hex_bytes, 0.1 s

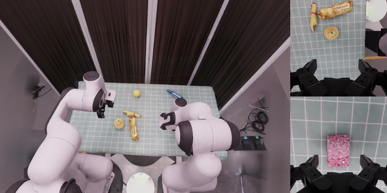R 226 1165 460, 0 100 -1, 1 -1 -100, 85. L -226 916 445, 0 100 -3, -11 -3 -99, 85. Camera 1222, 2 86 51, 100 -2 0

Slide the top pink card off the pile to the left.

7FD802804800800800003800800800800800800003
